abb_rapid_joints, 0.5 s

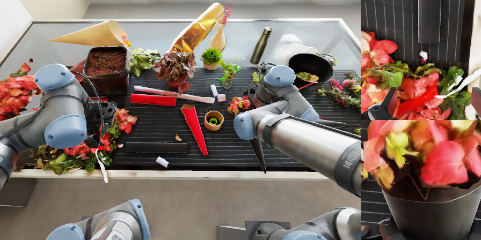R joints -69 -96 -126 -47 90 12, 454 -276 57, 1 0 -100, 14 -99 0, 70. L joints -67 -72 -132 -66 90 112, 354 315 143, 0 0 -100, -100 -1 0, 88. Camera 74 9 744, 50 2 -86, 3 -100 -1
T_ROB_R: MoveAbsJ [-69.5,-96.0,-126.2,-47.4,90.1,12.0], vmax, fine, tool0;
T_ROB_R: g_MoveTo 70.1;
T_ROB_L: MoveAbsJ [-66.5,-72.2,-131.6,-66.4,89.7,111.8], vmax, fine, tool0;
T_ROB_L: g_MoveTo 87.6;

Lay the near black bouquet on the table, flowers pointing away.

T_ROB_R: MoveAbsJ [-69.4,-98.5,-127.7,-43.5,90.1,12.0], vmax, fine, tool0;
T_ROB_R: g_MoveTo 58.8;
T_ROB_L: g_MoveTo 87.5;
